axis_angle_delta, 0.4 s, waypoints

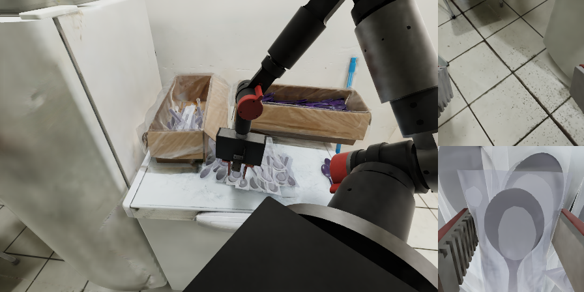R 365 -427 30, 4 2 -100, 88 48 4, 41. L 541 387 -181, 74 0 -68, -3 -100 -3, 70. Base. Head -48 40. Camera 82 -43 547, 53 -56 -64, -74 -68 -1

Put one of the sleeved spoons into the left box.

right rotation: 0.01 -0.84 0.54 0.1; gripper: 3.1
left position: 0.0 0.0 0.0; rotation: -0.65 -0.49 -0.58 0.1
head: 0.1 0.0
